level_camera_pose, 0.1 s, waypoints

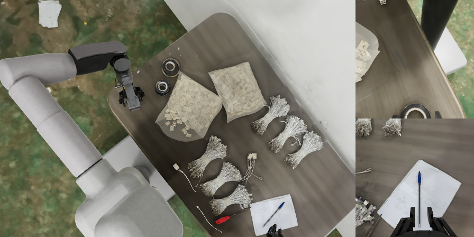R 564 1118 -394, 45 76 47, 72 1 -69, 21. L -51 1181 155, 15 88 -45, -95 0 -31, 69. Camera 1222, 12 99 7, 99 -12 0
R641779151545576547572501431021 L487795289515588455405500469069

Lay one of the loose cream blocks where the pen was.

R641780151545575548572500431022 L500784277514591462403505478038
